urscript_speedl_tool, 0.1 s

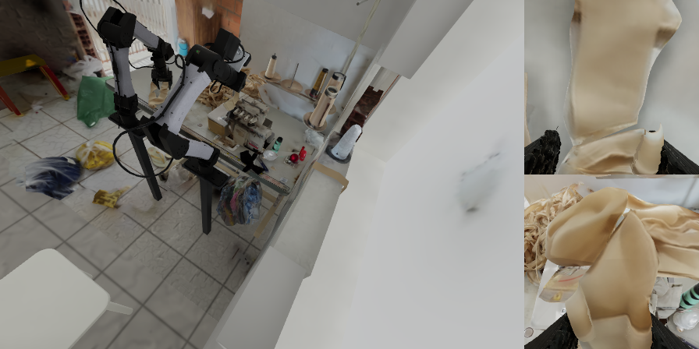R 2 446 764, 39 59 71, 87 1 -48, 39. L -417 778 1135, -3 100 9, 98 1 21, 56. Camera 798, 16 78 60, 98 -20 0

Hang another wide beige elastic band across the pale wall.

speedl(in_tool([-0.004, 0.132, -0.003, -0.53, 0.03, 0.40]), a=5) # right
rq_move(159) # right
speedl(in_tool([-0.094, 0.008, -0.016, 0.12, 0.01, -0.75]), a=5) # left
rq_move(112) # left
